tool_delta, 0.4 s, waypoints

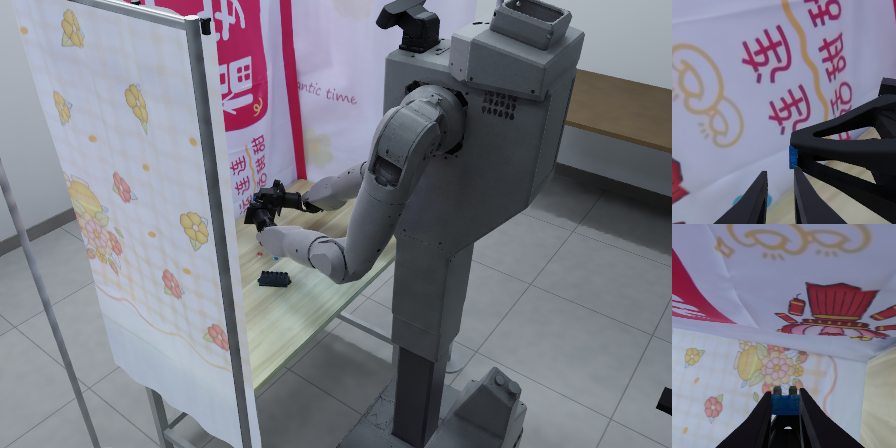R -279 1147 1842, -93 -27 -25, -27 96 -4, 17. L -285 1145 1803, -36 -1 93, 89 28 35, 16. Base. Camera 1311, 0 56 83, 100 0 0

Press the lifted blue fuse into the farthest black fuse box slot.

R499501500500500500487 L498497512502500499501 B500500500
